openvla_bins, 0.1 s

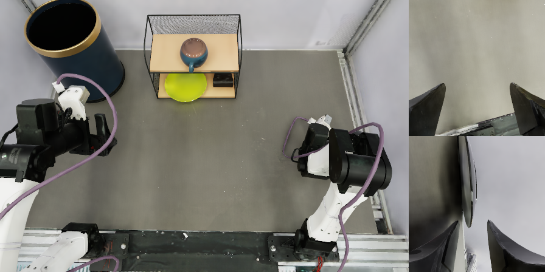R 489 60 918, 91 -16 39, 31 -38 -87, 38. L -278 5 731, 26 -30 92, 96 10 -25, 88. Camera 906, -1 -40 -91

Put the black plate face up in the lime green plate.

130 128 128 128 129 129 109 128 128 128 128 128 128 255
